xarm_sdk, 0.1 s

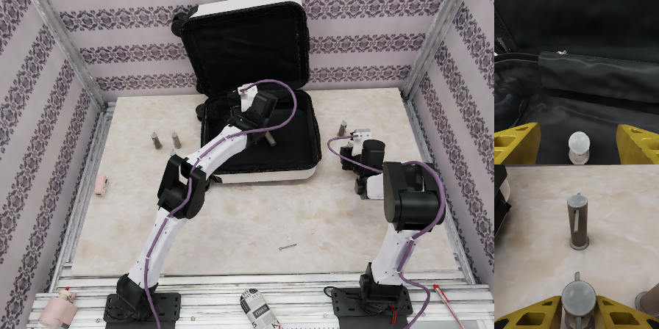R 460 -322 54, 88 5 -48, 4 -100 -3, 20. L 583 11 132, 86 17 -48, 19 -98 -2, 50. Camera -174 -15 977, 54 3 -84, -2 -100 -4
right.set_servo_cartesian([460.3, -322.2, 53.6, -176.1, -61.5, -1.1])
right.set_gripper_position(180)
left.set_servo_cartesian([583.4, 11.5, 132.4, -178.2, -61.3, 9.3])
left.set_gripper_position(460)

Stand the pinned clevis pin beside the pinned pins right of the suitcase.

right.set_servo_cartesian([469.6, -320.2, 47.7, -179.9, -61.4, 2.2])
right.set_gripper_position(0)
left.set_servo_cartesian([583.3, 11.5, 132.5, -178.2, -61.3, 9.3])
left.set_gripper_position(466)
